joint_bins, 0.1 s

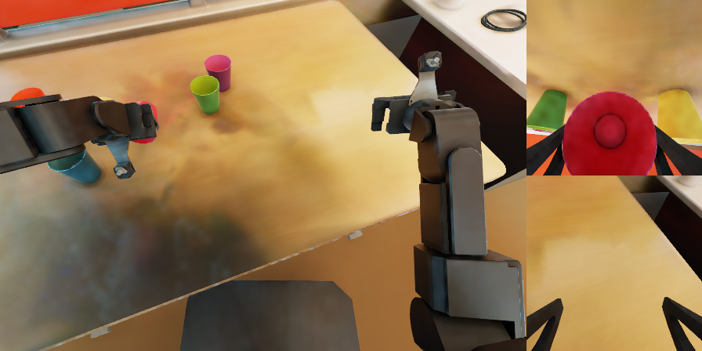R joints -11 10 -2 -106 -3 2 60, 604 -271 134, 84 -8 -54, -1 -99 14, 99. L joints 60 -58 -87 110 -79 -55 18, 570 311 96, 58 1 -81, -13 99 -8, 76. Torso joints 100. Base. Camera 217 25 508, 49 0 -87, 1 -100 0

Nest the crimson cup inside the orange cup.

128 128 128 128 128 128 128 252 119 128 152 130 153 112 113 178 128 128 128 128
